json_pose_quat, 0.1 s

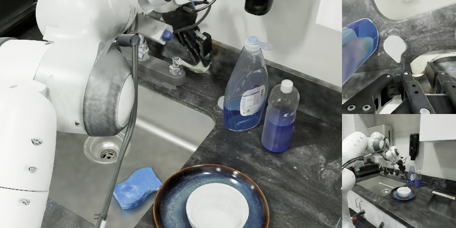R 790 83 108, 16 -38 -91, 44 85 -28, 29. Camera -74 -303 873, 62 34 -71, 48 -88 0
{"arm": {"position": [0.790, 0.083, 0.108], "rotation": [0.123, 0.208, 0.955, -0.171], "gripper": 0.029}}

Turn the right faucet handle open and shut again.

{"arm": {"position": [0.757, 0.094, 0.106], "rotation": [0.077, 0.316, 0.927, -0.185], "gripper": 0.000}}
